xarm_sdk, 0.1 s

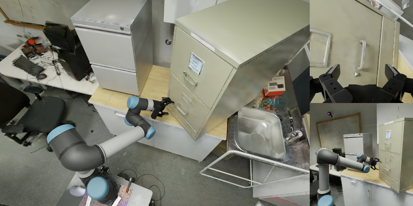R 587 -256 266, 45 -74 -50, -52 24 -82, 85. Camera 20 -354 1150, 53 20 -82, 35 -94 0
arm.set_servo_cartesian([587.3, -255.8, 265.7, -121.2, -16.2, -139.2])
arm.set_gripper_position(849)

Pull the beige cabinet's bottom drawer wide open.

arm.set_servo_cartesian([587.5, -265.7, 259.3, -117.1, -11.4, -144.2])
